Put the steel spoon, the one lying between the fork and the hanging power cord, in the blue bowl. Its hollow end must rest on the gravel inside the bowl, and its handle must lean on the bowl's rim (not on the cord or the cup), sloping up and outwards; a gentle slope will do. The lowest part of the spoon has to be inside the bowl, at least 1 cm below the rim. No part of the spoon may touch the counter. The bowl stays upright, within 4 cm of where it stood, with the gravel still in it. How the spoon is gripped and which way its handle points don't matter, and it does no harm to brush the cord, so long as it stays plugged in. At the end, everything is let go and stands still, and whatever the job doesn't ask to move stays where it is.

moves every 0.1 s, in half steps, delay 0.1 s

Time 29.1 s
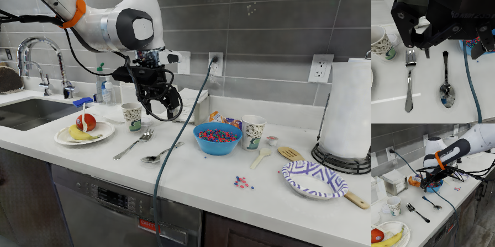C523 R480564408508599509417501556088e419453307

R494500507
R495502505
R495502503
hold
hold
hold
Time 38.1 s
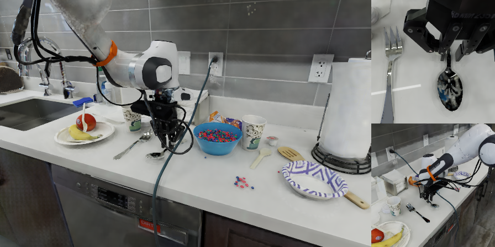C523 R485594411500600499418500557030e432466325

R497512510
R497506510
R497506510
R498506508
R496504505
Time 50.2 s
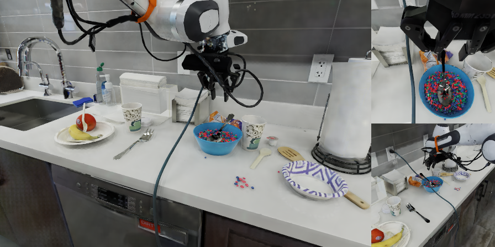C523 R531551422518594527416500555044e438466320

hold
hold
hold
hold
hold
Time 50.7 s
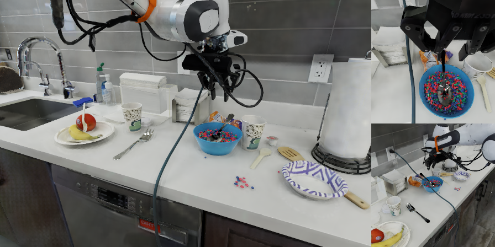C523 R531551422518594527416500555044e438466320

done
